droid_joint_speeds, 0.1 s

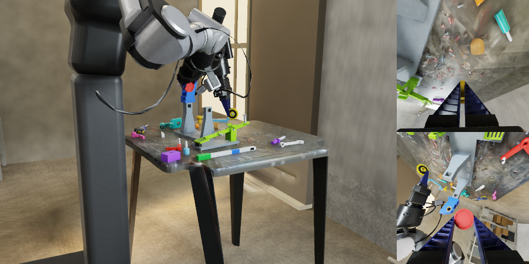R joints -10 -44 25 -128 -71 61 20, 252 -11 208, 14 74 -66, -91 -16 -38, 41. L joints -57 31 -50 -67 56 68 -89, 470 101 75, 14 -12 -98, 67 74 1, 10. Camera -218 -1180 325, 39 90 -22, 92 -40 0

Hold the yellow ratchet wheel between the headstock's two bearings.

[0.00, 0.00, 0.00, 0.00, -0.01, 0.00, -0.01, 1.00, 0.08, 0.48, 0.12, -0.60, 0.19, 0.26, 0.07, 1.00]
